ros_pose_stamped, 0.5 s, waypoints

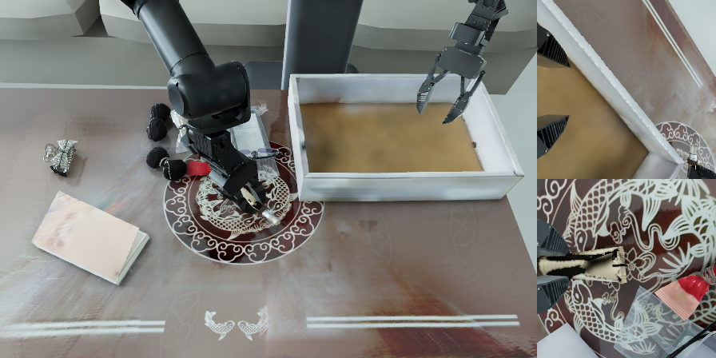R 484 -172 50, 9 37 -92, -71 68 20, 19. L 335 215 192, 50 -30 -81, -64 -76 -11, 50. Camera 934 -165 864, -54 2 -84, 0 100 3
right_pose: {position: {x: 0.4837, y: -0.1721, z: 0.0500}, orientation: {x: -0.368, y: 0.909, z: 0.158, w: 0.116}}
right_gripper: {position: 0.0192}
left_pose: {position: {x: 0.3349, y: 0.2151, z: 0.1923}, orientation: {x: 0.890, y: -0.339, z: 0.301, w: 0.053}}
left_gripper: {position: 0.0502}

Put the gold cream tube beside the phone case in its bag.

right_pose: {position: {x: 0.3077, y: -0.1411, z: 0.0865}, orientation: {x: -0.182, y: 0.963, z: 0.137, w: 0.146}}
right_gripper: {position: 0.0049}
left_pose: {position: {x: 0.3351, y: 0.2151, z: 0.1925}, orientation: {x: 0.890, y: -0.339, z: 0.300, w: 0.053}}
left_gripper: {position: 0.0507}
